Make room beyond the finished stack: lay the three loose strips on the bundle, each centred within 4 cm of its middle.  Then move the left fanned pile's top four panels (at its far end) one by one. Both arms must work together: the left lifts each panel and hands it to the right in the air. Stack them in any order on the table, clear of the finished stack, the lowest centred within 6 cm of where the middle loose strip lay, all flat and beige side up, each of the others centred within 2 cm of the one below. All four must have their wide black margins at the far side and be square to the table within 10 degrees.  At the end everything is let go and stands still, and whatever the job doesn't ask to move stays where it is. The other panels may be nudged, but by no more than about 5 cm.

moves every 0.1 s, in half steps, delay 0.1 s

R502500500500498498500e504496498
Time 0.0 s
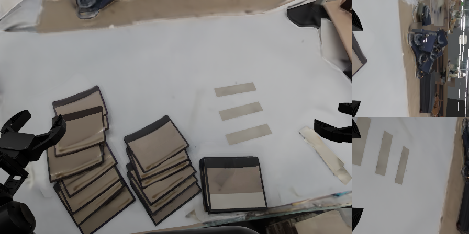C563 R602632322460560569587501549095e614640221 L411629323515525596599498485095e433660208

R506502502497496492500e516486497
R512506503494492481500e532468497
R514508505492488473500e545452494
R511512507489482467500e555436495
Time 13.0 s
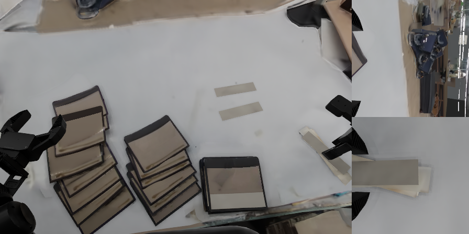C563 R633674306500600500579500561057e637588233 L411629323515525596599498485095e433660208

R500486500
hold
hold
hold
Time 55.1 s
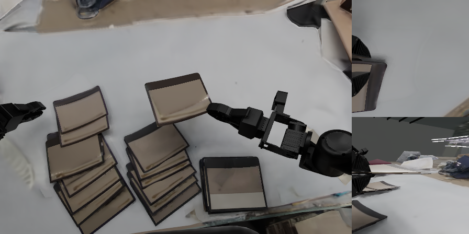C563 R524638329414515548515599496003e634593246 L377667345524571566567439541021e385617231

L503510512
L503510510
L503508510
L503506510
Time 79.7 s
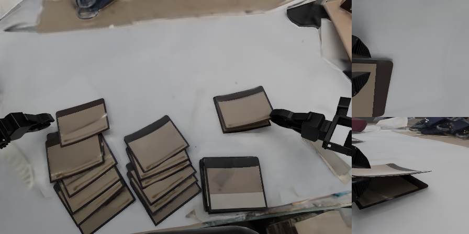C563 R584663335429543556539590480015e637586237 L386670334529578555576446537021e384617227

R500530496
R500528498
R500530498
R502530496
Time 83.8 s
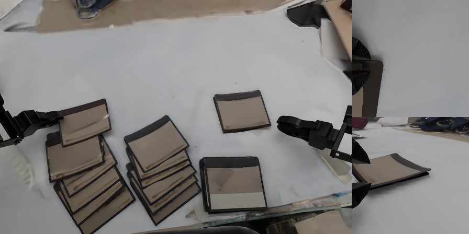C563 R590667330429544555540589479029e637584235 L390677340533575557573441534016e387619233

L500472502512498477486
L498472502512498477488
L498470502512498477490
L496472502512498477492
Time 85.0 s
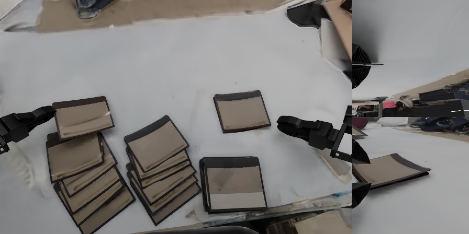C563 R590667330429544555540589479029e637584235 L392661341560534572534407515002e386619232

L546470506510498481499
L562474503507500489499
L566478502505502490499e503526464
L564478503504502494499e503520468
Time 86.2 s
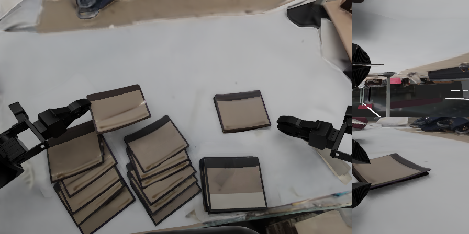C563 R590667330429544555540589479029e637584235 L428651342567520572519402509002e392633220

L556480505502500496499
L574476502502502494499
L546480504
L548482502502502496499
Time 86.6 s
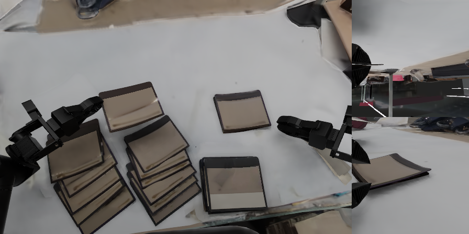C563 R590667330429544555540589479029e637584235 L439649343568518572518402507002e396637219

L556480505502500496499
L574476502502502494499e536532505
L548484502e526524504
L544480504502500494499
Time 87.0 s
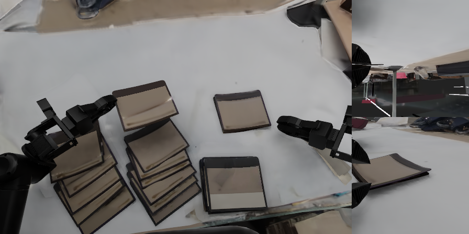C563 R590667330429544555540589479029e637584235 L451647343569516571516402507002e400642219

L554480507502500496499
L574480502502504494499
L546484504
L540482505
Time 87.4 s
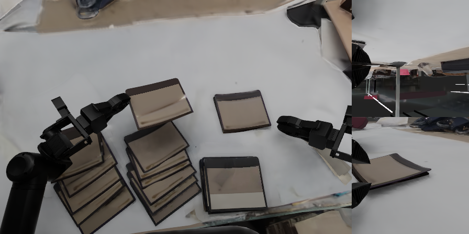C563 R590667330429544555540589479029e637584235 L462645343570514570513401506002e405646220

L542480508502498498499
L550478502504502496499
L536482503
L526484506
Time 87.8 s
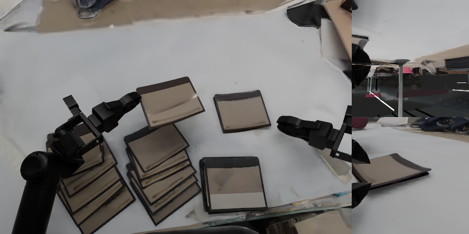C563 R590667330429544555540589479029e637584235 L471643344571513569513401505002e409648221

L522484506502500496499
L518486504
L512488505
L512488505
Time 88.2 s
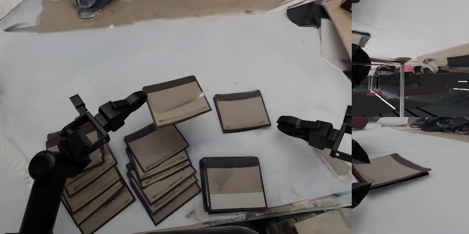C563 R590667330429544555540589479029e637584235 L476642344571512569511401505002e412649222

L512488505
L512486503
L508488505
L502490504
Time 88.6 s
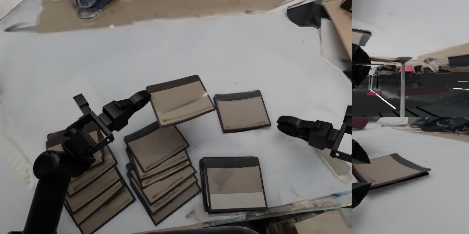C563 R590667330429544555540589479029e637584235 L479641344571511569511401505002e413650223

L498490504
L496490506
L496492506
L496492506
L496492504
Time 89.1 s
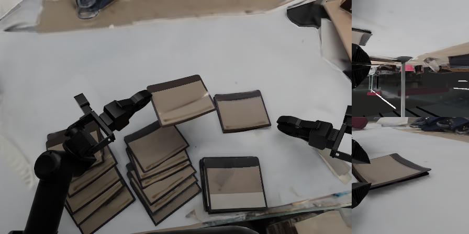C563 R590667330429544555540589479029e637584235 L479641344572511569511401505002e414650223

L496494504
L498496502
hold
hold
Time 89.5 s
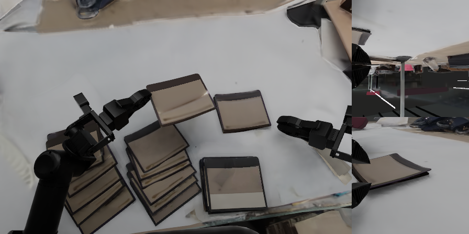C563 R590667330429544555540589479029e637585235 L479640344571511569511401504002e414650223

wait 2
R463486505503496506500e499506506
R375452511512486523500e496516518
R279406507519478542500e493528532
R236370488520472552500e491534539
R266362466518472548500e489530537
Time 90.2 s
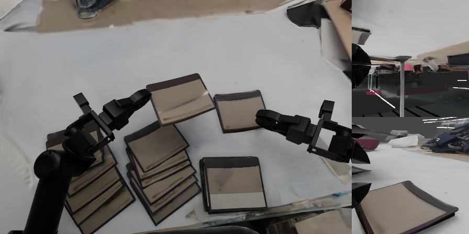C563 R562655331418525551523597491029e636588238 L479640344571511569511401504002e414650223

R346398465511480533500e492520525
R435454480505492514500e497510510
R486488497
hold
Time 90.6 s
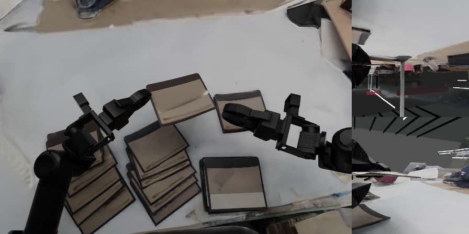C563 R536638327410505543505600499029e635591243 L479640344571511569511401504002e414650223

hold
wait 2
R492500503
R485500507
R483500507
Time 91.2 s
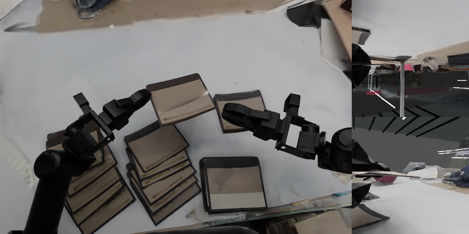C563 R535638327410505543505600499029e635592243 L479640344571511569511401504002e414650223

R484500505
R485500507
R485498507
R489498507498500502500
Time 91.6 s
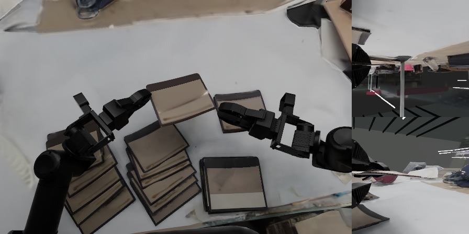C563 R532639328410505543505600499029e634593245 L479640344571511569511401504002e414650223

R490498505
R490498505
R490498505
R490498505
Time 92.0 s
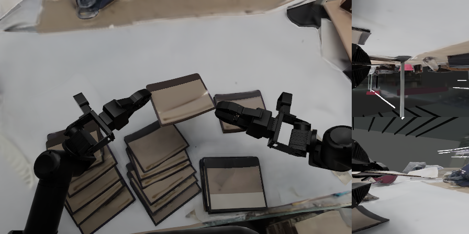C563 R530639329410505543505600498029e633594246 L479640344571511569511401504002e414650223

R492498505
R494498505
R494498505
R492498505
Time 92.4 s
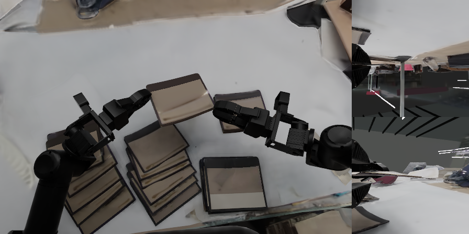C563 R529639329410505543504600498029e633595247 L479640344571511569511401504002e414650223

R491498507
R492498505
R492500505
R492500505
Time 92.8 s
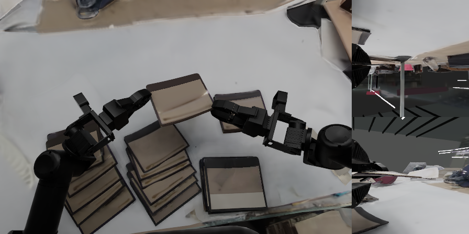C563 R527639330410505543505600498029e633596248 L479640344571511569511401504002e414650223

R494498505502500500470
R498498506502500500470
R500498504500500500479
R500498500
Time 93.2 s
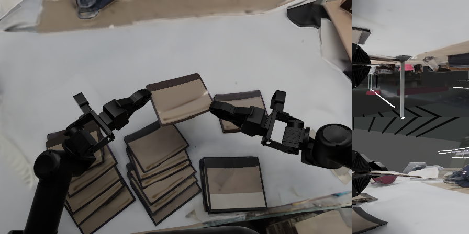C563 R526639331410505543505600498004e632596248 L479640344571511569511401504002e414650223

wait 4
L498500500500500500521
L498500500500500500521
L477500484500500500518
L456500470500500500508
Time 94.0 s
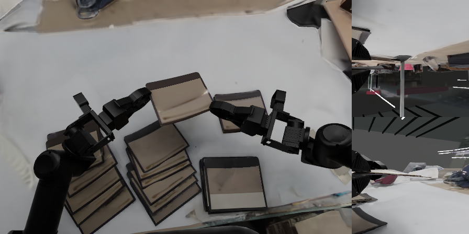C563 R526639331410505543504600498004e632596248 L478640344571510569511401504017e413650222

L441504463
L439504463
L450504470500500502500
L446510473497500510500
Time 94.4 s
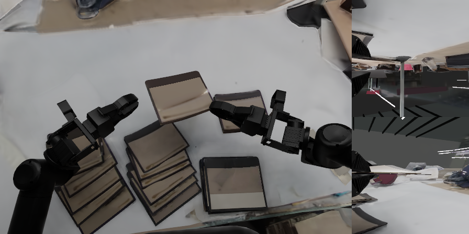C563 R526639331410505543504600498003e632596248 L467640337571511570511401504022e406647215

L438512473495500514500
L432512478495498516500
L436516478493498517500
L434518478492498519500
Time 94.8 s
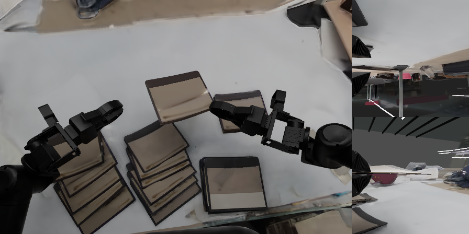C563 R526639331410505543504600498003e632596248 L455643333569520569520402508022e399642210

L432518478492498519500
L431518480492498519500
L427520480492498519500
L427518480492498519500
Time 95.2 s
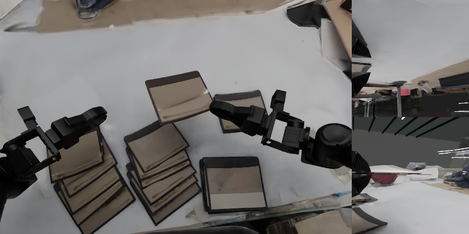C563 R526639331410505543504600498003e632596248 L442646329565533569533407513022e392635207

L427520480492498519500
L429520480492498519500
L427520480490498521500
L427520480492498521500
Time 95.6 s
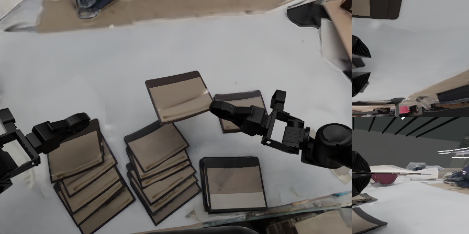C563 R526639331410505543504600498003e632596248 L428650325559545567546413518022e386627204

L427518480492498519500e485472491
L429520480492498519500
L427518482492498519500
L427518480492498519500
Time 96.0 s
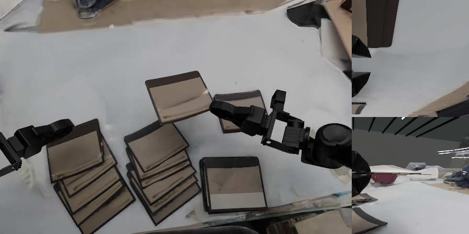C563 R526639331410505543504600498003e632596248 L414653321551556565557421523022e383621202

L427518480492498519500
L429518480492498519500
L427518480492498519500
L429516480492498519500
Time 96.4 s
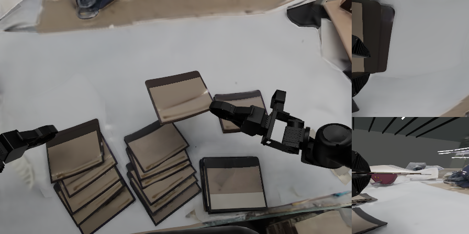C563 R526639331410505543504600498003e632596248 L399657317541566563567432528022e380615201

L429516480492496519500
L429516480492498519500
L435516480493498517500
L461508489495498512500
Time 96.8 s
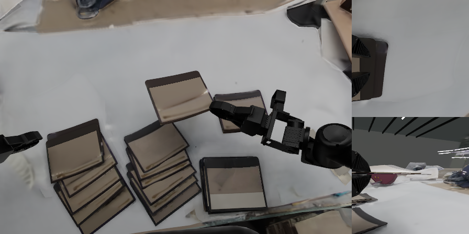C563 R526639331410505543504600498003e632596248 L385661313530575559576443533022e378611201

L482518502498500506500
L487530509498500506500
L487530511498500506500
L491520509
